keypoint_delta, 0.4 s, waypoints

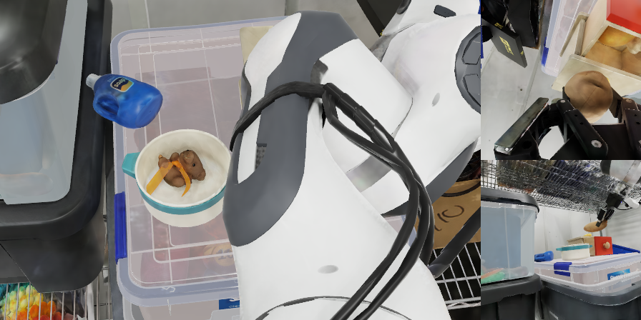R 138 583 583, -13 71 69, -91 18 -36, 49. Camera 1009, 0 79 61, 100 0 0

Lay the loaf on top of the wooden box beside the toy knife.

R503512565466507487538491517
